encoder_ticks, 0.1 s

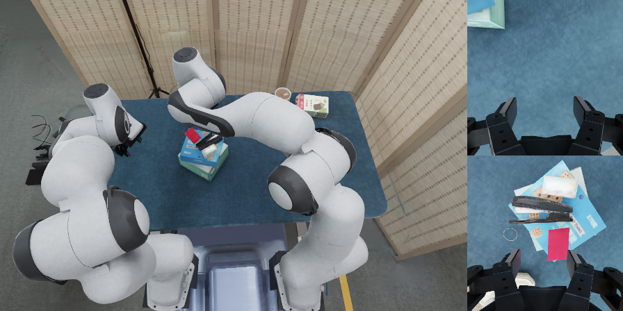R joints 21 18 20 -97 -9 115 138, 513 152 287, 4 0 -100, -66 75 -3, 52. L joints 6 -15 15 -144 5 129 89, 409 404 235, 0 0 -100, -89 45 0, 62. Camera -101 9 1168, 46 0 -89, 2 -100 1
2283,2256,2280,947,1947,3359,3615,52,2111,1872,2217,410,2106,3516,3059,62

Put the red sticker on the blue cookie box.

2273,2234,2287,929,1975,3338,3590,52,2111,1872,2217,410,2106,3516,3059,62
